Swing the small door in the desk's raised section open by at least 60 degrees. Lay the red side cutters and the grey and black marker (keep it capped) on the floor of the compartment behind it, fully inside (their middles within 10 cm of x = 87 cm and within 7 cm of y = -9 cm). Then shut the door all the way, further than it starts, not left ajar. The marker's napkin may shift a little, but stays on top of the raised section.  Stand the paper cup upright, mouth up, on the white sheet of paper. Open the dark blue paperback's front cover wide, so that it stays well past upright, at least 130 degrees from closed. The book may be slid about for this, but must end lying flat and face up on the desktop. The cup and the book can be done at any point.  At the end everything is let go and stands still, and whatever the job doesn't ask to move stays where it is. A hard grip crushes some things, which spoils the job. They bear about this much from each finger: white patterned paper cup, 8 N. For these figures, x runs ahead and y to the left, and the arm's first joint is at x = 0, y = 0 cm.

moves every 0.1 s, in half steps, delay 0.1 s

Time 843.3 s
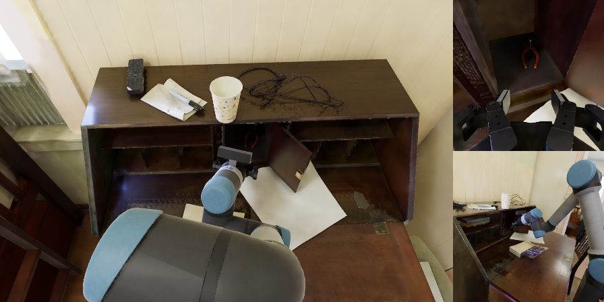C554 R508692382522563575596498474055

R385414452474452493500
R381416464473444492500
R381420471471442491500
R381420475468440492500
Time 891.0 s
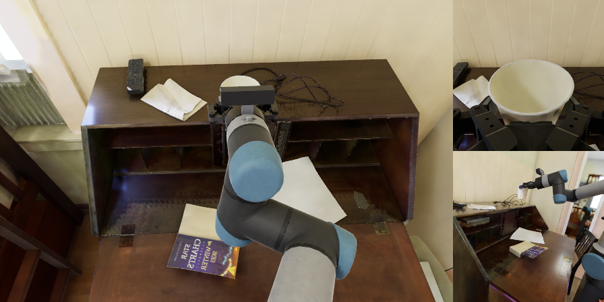C554 R506614372496538593600500505080

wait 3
R506508506
R524530515502502501500
R552566526500506500500
R583610539500510500500
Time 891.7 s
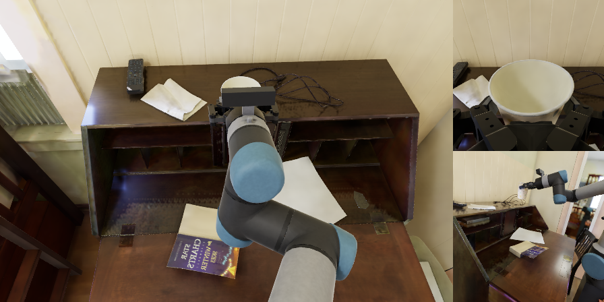C554 R508616373496537593600500504080

R616656546500514500500
R641698543500516500500
R615664532500514500500
R626686520500514500500
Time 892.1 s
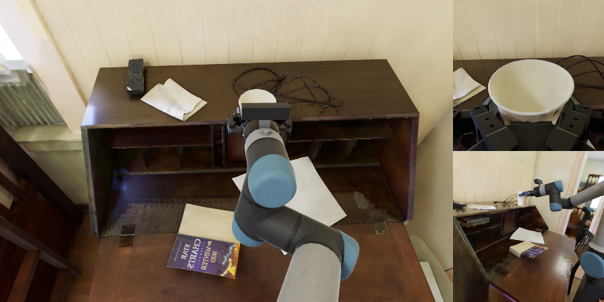C554 R522634378501537593600500499080

R631704504500516500500
R639732488500518500500
R612688484500516500500
R608694470500516500500
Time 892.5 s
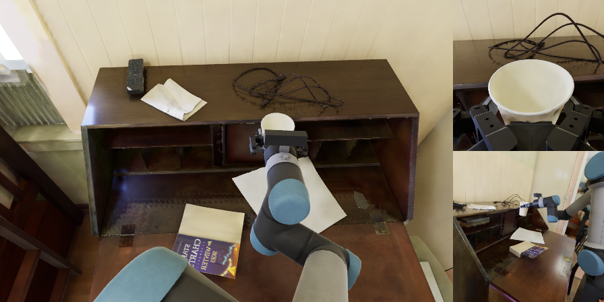C554 R537658379508537592600499492080

R598692456499516502500
R592692446499516502500
R582684438499516502500
R565658440500514500500
